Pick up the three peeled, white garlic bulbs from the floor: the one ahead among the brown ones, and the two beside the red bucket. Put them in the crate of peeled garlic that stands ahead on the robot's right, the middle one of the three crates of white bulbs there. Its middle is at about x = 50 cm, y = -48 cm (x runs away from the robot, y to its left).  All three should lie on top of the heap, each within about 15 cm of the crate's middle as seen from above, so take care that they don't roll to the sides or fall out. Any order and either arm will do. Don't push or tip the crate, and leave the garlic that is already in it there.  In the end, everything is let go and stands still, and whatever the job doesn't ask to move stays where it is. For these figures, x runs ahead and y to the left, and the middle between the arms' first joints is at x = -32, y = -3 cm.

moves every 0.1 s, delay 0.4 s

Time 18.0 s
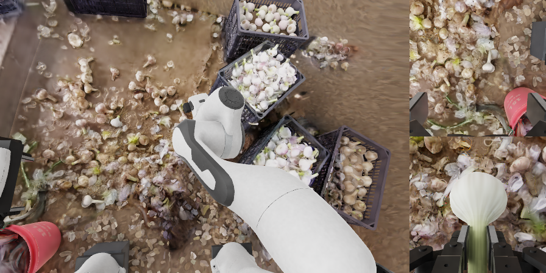C574 R519689295479598496589521541015e558566200 L430613247498600496503496400085e436568132

R535483532504495500490
R535483532504495500490
R535484533505495500490
R535486534504495500490
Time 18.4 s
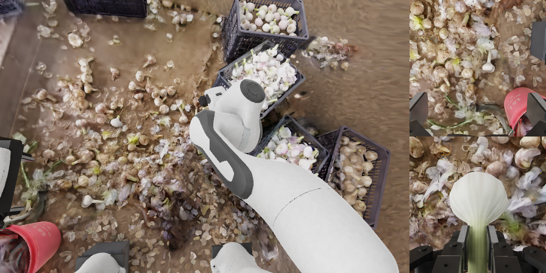C574 R531685301479598500589519541015e560566199 L430613247498600496503496400085e436568132

R536488534504495500490
R536490535504495500490
R537492537504495500490
R537495539504495499490
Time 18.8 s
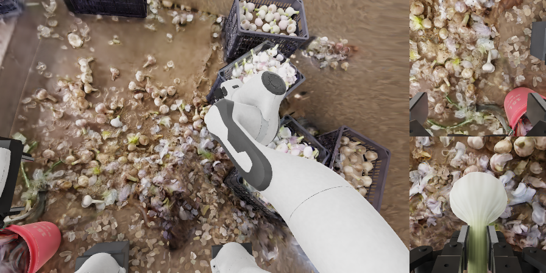C574 R544681307481598503590516541015e563566199 L430613247498600496503496400085e436568132

R537498540504494499490
R537500541504494499490
R537501542503494500490
R538501542503495500490
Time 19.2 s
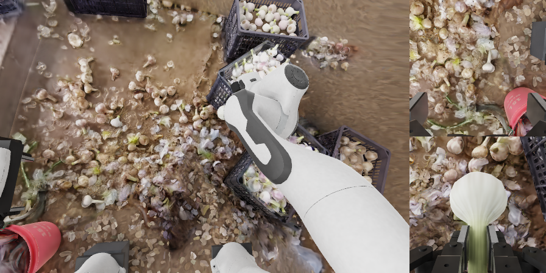C574 R556676312482598507590514541015e565566200 L430613247498600496503496400085e436568132

R539502543503495500490
R540502543504495499490
R540503543504495499490
R539504543504494499490
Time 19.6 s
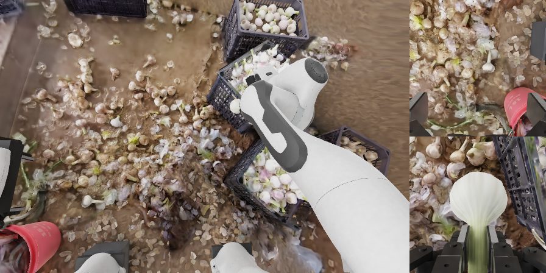C574 R569674319484598510590511542015e567568203 L430613247498600496503496400085e436568132

R539505543504494499490
R540506543504494499490
R541507543503495500490
R541508543503495500490
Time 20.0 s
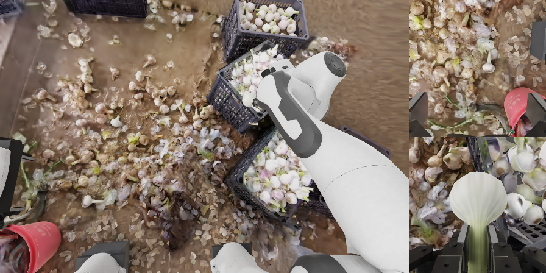C574 R582673326485598513591508542015e570570208 L430613247498600496503496400085e436568132

R528507537503495500490
R525508536503495500490
R522507534503494500490
R521506532503494500490
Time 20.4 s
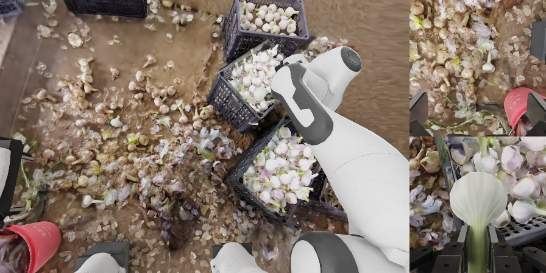C574 R595673332487598516591506542015e574574213 L430613247498600496503496400085e436568132

R516506528503494501490
R515506526503495501490
R513506525503495501490
R511506525503495501490
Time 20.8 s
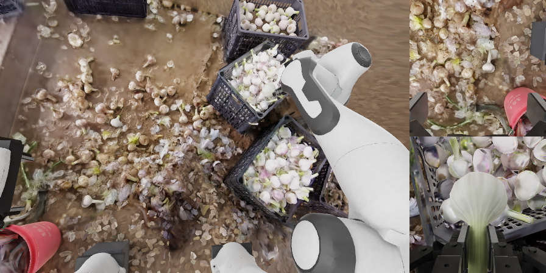C574 R603674338488598517591504542015e577577218 L430613247498600496503496400085e436568132

R510506524503495501490
R509506523502495501490
R509506522502494501490
R509506522502494501490
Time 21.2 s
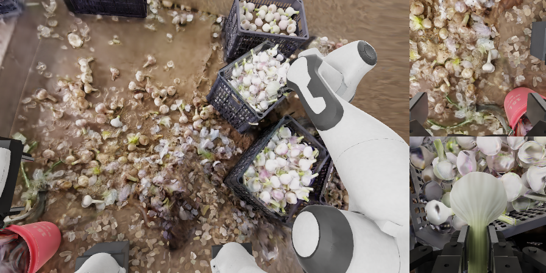C574 R609674340489598518591503542015e579579220 L430613247498600496503496400085e436568132

R509506522503495501490
R507507521502495501490
R504507519502495501490
R501506518502494501490
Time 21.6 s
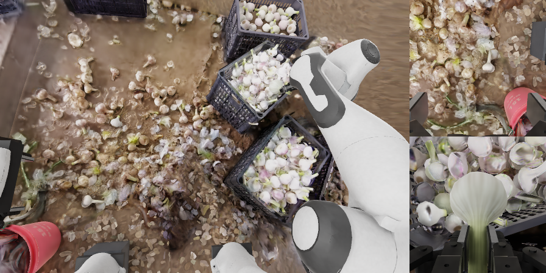C574 R611674342489598519591502542015e580581222 L430613247498600496503496400085e436568132

R500506517502494501490
R500505516502495502490
R500505516502495502490
R500505515502496502490
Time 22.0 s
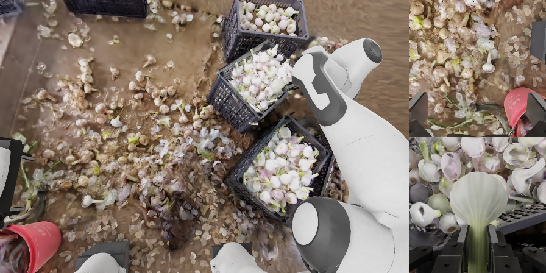C574 R613674343489598519591502542015e581582223 L430613247498600496503496400085e436568132

R499502514502497502490
R498499511502499502490
R497496506
R497494502
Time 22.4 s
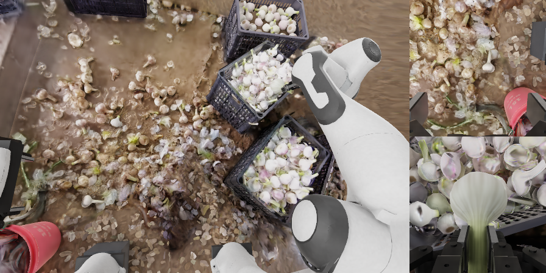C574 R614675344489598518590502544015e581583224 L430613247498600496503496400085e436568132

R498495499
R498497497
R499498496
R499499496
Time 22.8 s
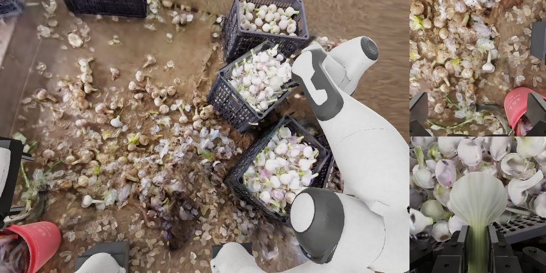C574 R614677348487597520589502546015e583586227 L430613247498600496503496400085e436568132

R499499496
R499499496
R499499496
R499499496
R499499496
R499499496
R499500496
R500500497
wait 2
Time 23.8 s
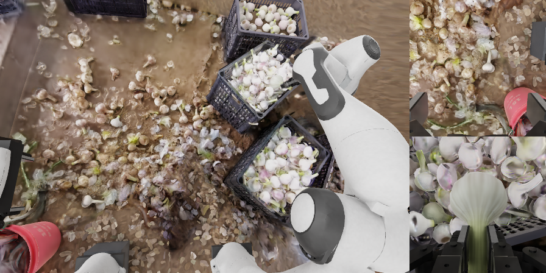C574 R614676348487597520589503546015e582586227 L430613247498600496503496400085e436568132

hold
R501501502
R501501502
R501500502
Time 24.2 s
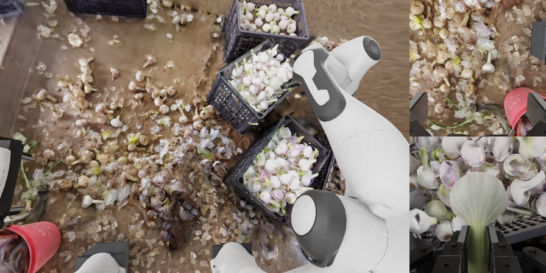C574 R613675347487597520589503546015e582585226 L430613247498600496503496400085e436568132

R501500502
R501500502
R501500502
R501507514
R502513526
R502523536
R502533544
R502537545
R502540537
R502536528
R502530520
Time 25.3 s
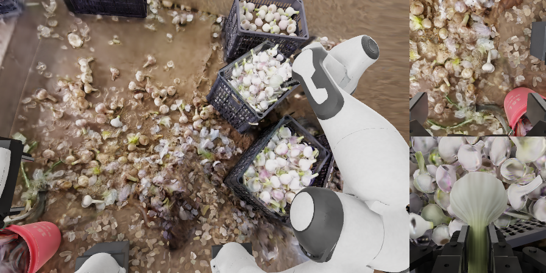C574 R614677350487597521589502546015e583588228 L430613247498600496503496400085e436568132

R501522516
R500517513
R500514512
R500514510
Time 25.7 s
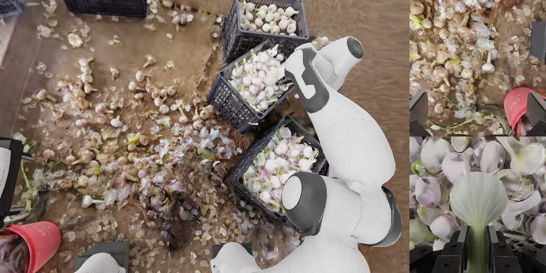C574 R614688357486597520588503547015e585597235 L430613247498600496503496400085e436568132

R500515509
R500518509
R501520508
R501522507
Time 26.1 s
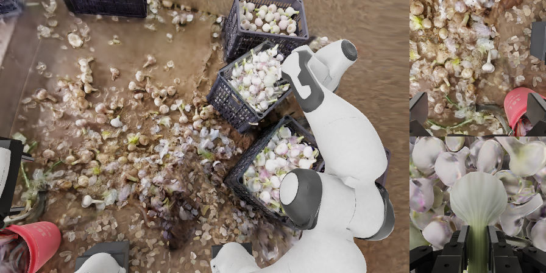C574 R614691359486597520588503546015e585599237 L430613247498600496503496400085e436568132

R501521506
R501521505
R502520505
R502520504
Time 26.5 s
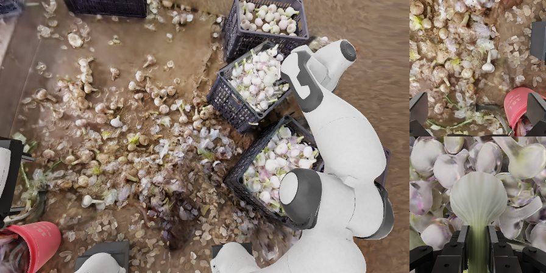C574 R614692360487597521589502546015e585600237 L430613247498600496503496400085e436568132

R503519504
R503519504
R503518503
R503515502
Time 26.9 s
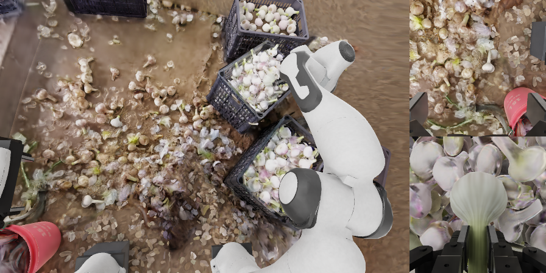C574 R614692360487597522589502546015e585600238 L430613247498600496503496400085e436568132

R502509500
R502501499
R501493500
R501492501
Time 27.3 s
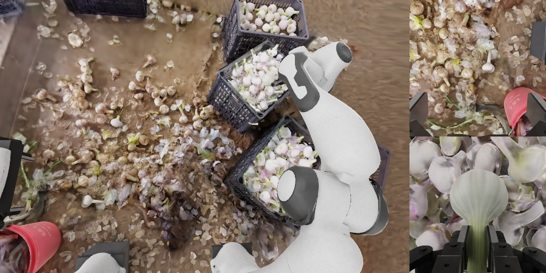C574 R614696361486597521589502546015e586603239 L430613247498600496503496400085e436568132

R501492501
R500492501
R499493501
R498494500
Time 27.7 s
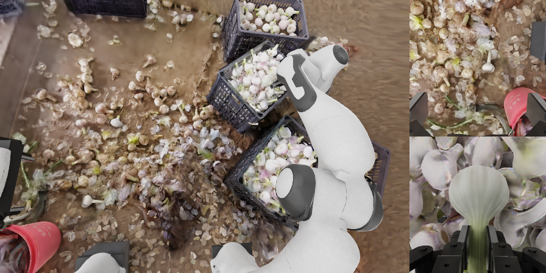C574 R614699361486597520589504545014e586605240 L430613247498600496503496400085e436568132

R498496499
R498497498
R498498498
R498498498
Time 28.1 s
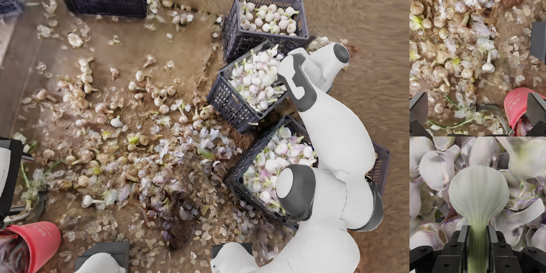C574 R615698361487597520589503545014e586605240 L430613247498600496503496400085e436568132

R498498498
R499498497
R499498497
R500499497
R500500497
R500501497
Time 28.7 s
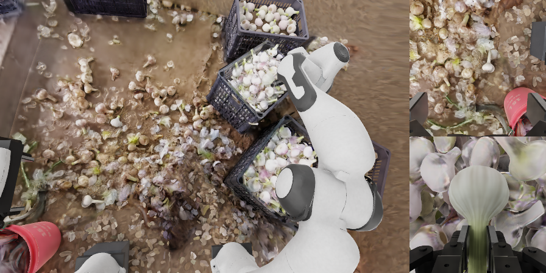C574 R615698362487597520589502546014e586605240 L430613247498600496503496400085e436568132

R500501497
R500501497
hold
hold
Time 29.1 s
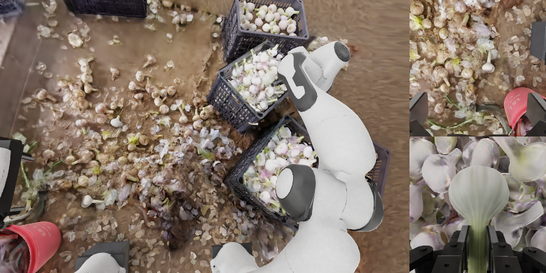C574 R614697362487597520589502546014e586605240 L430613247498600496503496400085e436568132

hold
hold
hold
R501501502
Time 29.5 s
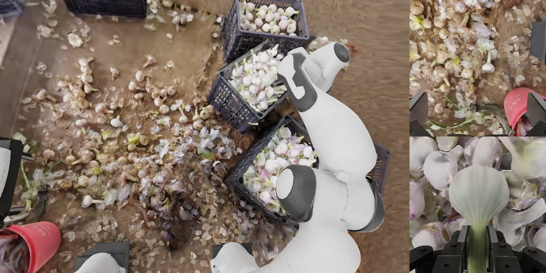C574 R614697361487597520589503546014e586604240 L430613247498600496503496400085e436568132

R501501502
R501501502501500500540
R500501502501500500540
R500501502501499500540
R500501501500499500540
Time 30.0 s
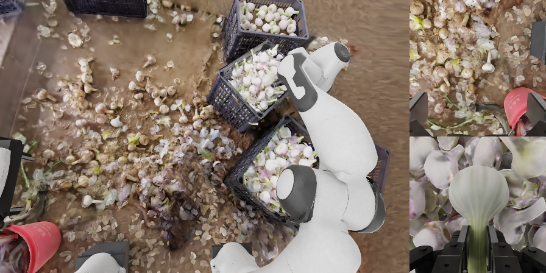C574 R614697360487597520589503546014e586604239 L430613247498600496503496400085e436568132

R499501500500499500540
R499501500500499500528
R499502500500499500516
hold
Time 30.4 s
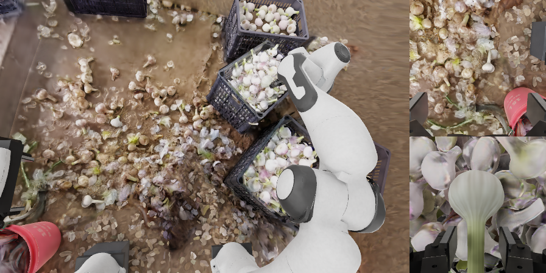C574 R615697361487597520589502545043e586604239 L430613247498600496503496400085e436568132

hold
hold
hold
hold
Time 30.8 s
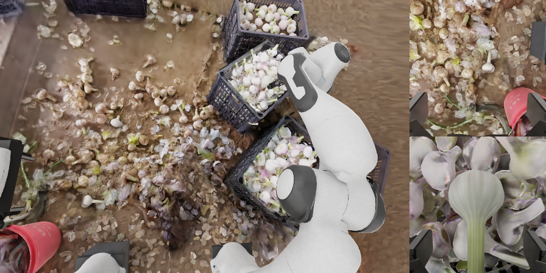C574 R615697361487597520589502545077e586604239 L430613247498600496503496400085e436568132

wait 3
R502488499
R503476497
R500463493
R497453487
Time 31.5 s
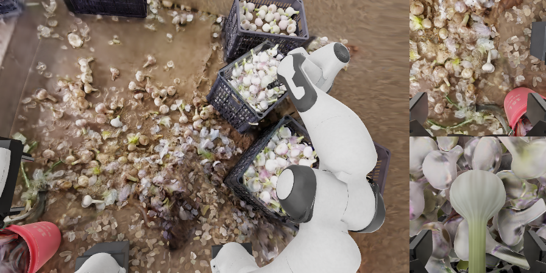C574 R614697361487597520589502546077e586604239 L430613247498600496503496400085e436568132

R486455478
R475462470498502501500
R465475464496506502500
R458485461495510502500
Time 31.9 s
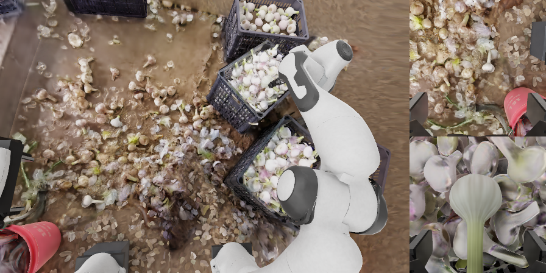C574 R615693361488597522589501546077e585601238 L430613247498600496503496400085e436568132

R456493462495513502500
R456498464495514502500
R458501465495515502500
R460502466495515502500
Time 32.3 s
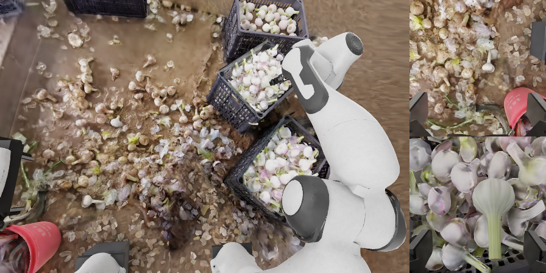C574 R608682357487597521589502546077e583593233 L430613247498600496503496400085e436568132

R462503466495516501500
R463503467495516501500
R463504467496516501500
R463504468496516501500
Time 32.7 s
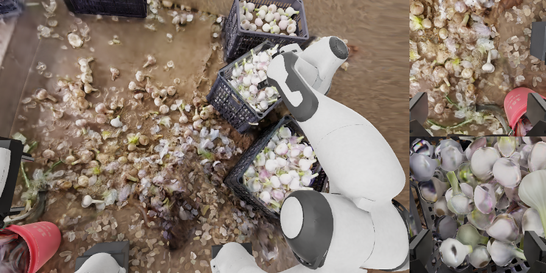C574 R594682349486597518593506536077e577585227 L430613247498600496503496400085e436568132

R464504468496516501500
R464504468496516501500
R464504469496516500500
R464504470496516500500
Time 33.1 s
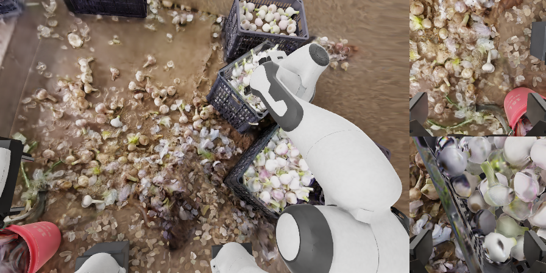C574 R581685342487598516597509524077e572580223 L430613247498600496503496400085e436568132

R464505470496516500500
R465505470497516501500
R466505470497516501500
R466506470497516501500
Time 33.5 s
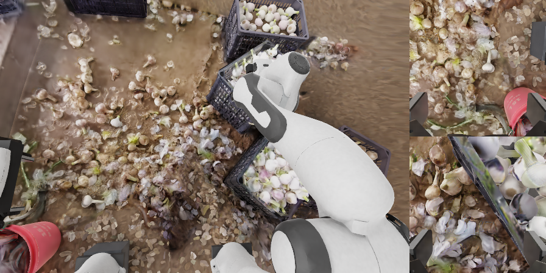C574 R568688334487598513599511512077e568577219 L430613247498600496503496400085e436568132

R466506471497516500500
R465506471497516500500
R464506471496516500500
R464506471496516501500
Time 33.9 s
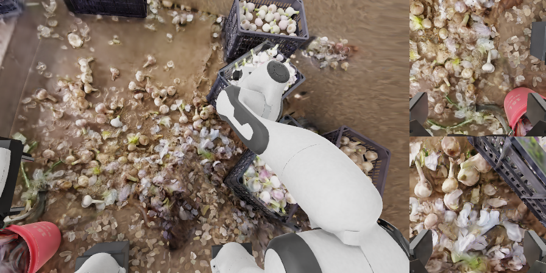C574 R557691328488599512599512501077e564575216 L430613247498600496503496400085e436568132

R465506472497516501500
R466507473497516501500
R466507473497516500500
R466508473497516500500
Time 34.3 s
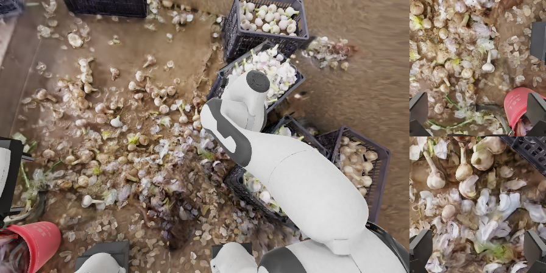C574 R543695319489599509598513486077e560573213 L430613247498600496503496400085e436568132

R465508473497517500500
R464508473497517500500
R465508473497516500500
R465508474497516500500
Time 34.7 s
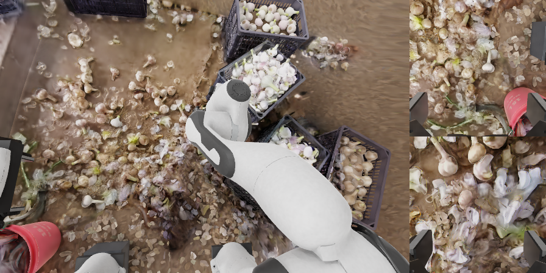C574 R531699312489599507596513474077e556572212 L430613247498600496503496400085e436568132

R466508475497516500500
R466509476497516500500
R466510476497516500500
R465512477497516500500
